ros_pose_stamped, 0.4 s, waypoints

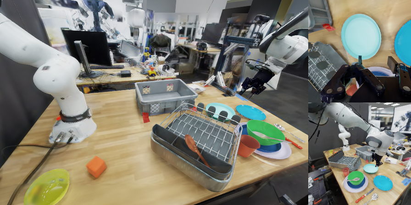R 657 -156 160, 10 39 -91, -22 -89 -41, 60. Camera 177 574 527, 80 -25 -55, -28 -96 3
pose: {position: {x: 0.6568, y: -0.1559, z: 0.1603}, orientation: {x: -0.971, y: 0.118, z: -0.027, w: 0.206}}
gripper: {position: 0.0600}

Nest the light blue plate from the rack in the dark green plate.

finished: true
